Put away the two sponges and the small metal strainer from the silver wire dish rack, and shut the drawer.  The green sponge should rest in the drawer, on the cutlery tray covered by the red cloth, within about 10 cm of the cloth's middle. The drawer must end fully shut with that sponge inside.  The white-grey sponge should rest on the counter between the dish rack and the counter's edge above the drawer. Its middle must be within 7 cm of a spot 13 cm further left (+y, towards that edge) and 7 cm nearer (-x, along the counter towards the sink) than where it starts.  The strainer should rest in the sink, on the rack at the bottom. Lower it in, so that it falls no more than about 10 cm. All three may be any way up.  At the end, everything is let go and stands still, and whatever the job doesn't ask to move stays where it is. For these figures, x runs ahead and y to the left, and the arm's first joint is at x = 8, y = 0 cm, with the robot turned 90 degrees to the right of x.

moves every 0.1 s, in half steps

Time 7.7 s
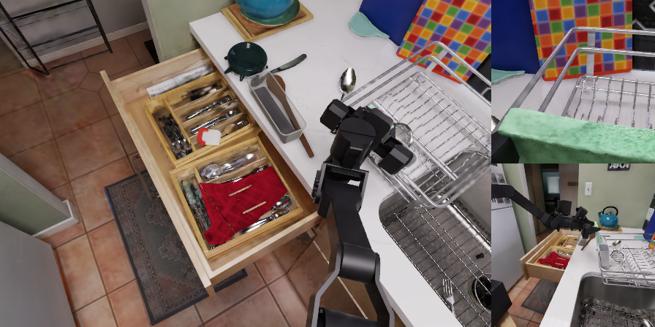C561 R576631353563513577576512436056

R491472489
R490474491497498500500
R488478489490496502500
R485478490482494502500
R481480488479492503500
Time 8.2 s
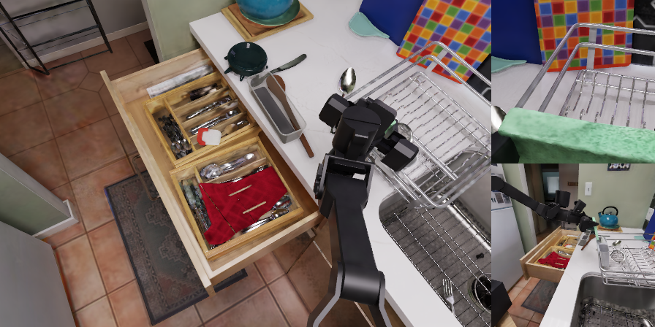C561 R573625350561521577577507437056

R485486492485496502500
R487486491482494502500
R482486490475492504500
R487486491479494503500
R484488491479492503500
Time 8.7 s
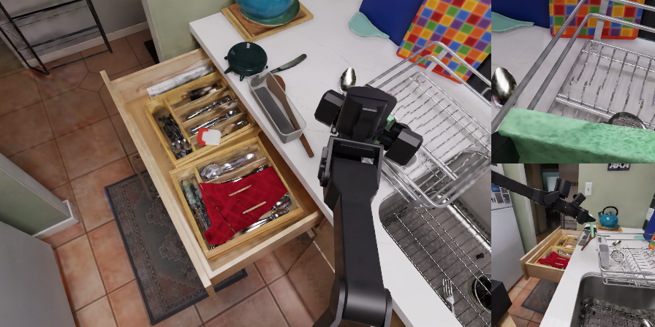C561 R569622348556536575581499441056

R480488490475490504500
R484490491480494504500
R483488493479494505500
R482488490473492506500
R484488491480492504500
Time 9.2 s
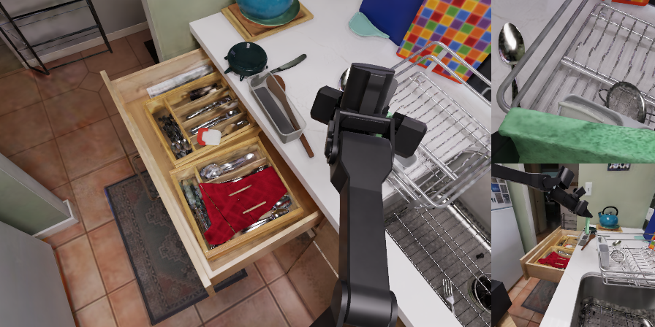C561 R565619346549554569585491447056

R484488491480492504500
R480490490473490506500
R484490491479492505500
R493498496490496502500
hold
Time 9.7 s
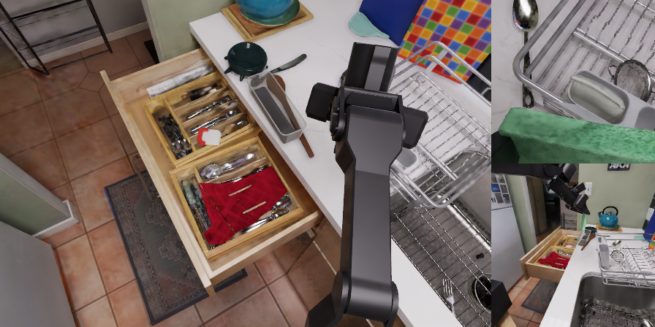C561 R562617344543564564588487454056

hold
hold
R488518511496496502500
R452568533483484507500
R404634554465470512500
R357690558450458517500
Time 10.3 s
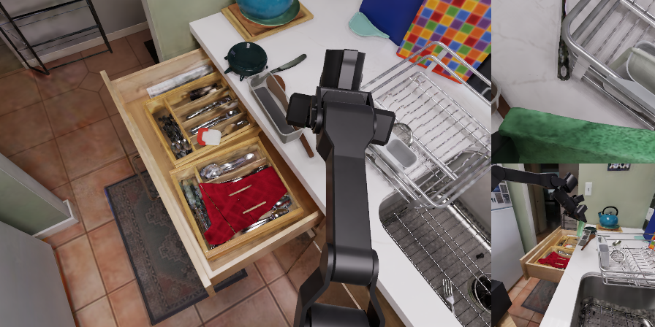C561 R549635351531576557594486468056

R327728539439452521500
R313740508435448519500
R317728477436452518500
R340700451441458515500
R378652445455468511500
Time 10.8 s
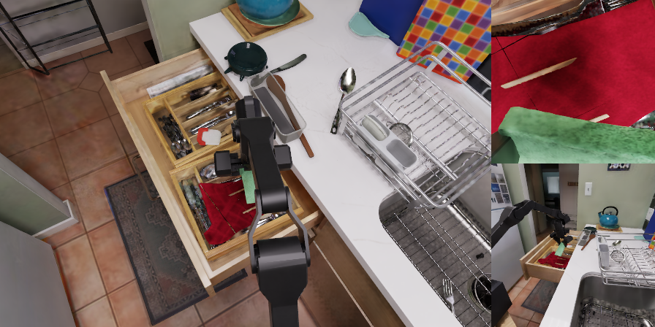C561 R510686348503598519599495510056

R428592460472482507500
R472536483490492502500
R494504498
hold
hold
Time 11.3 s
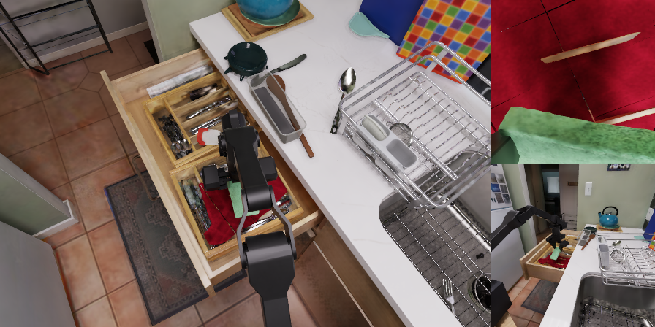C561 R501697343499600508598499518056

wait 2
R501510501497500500500
R503520503494502500500
R503526503493502499500
R503526503493502499500
R503524503494500498500
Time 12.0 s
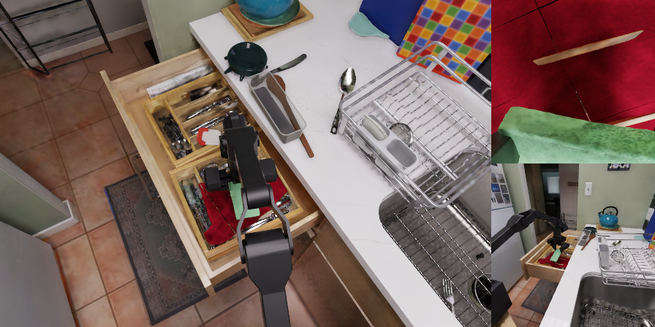C561 R501702343500600503598499518056

R503524503496500499500
R503526503493500499500
R501526501493500499500
R500514503497500500530
R501504499499500499530
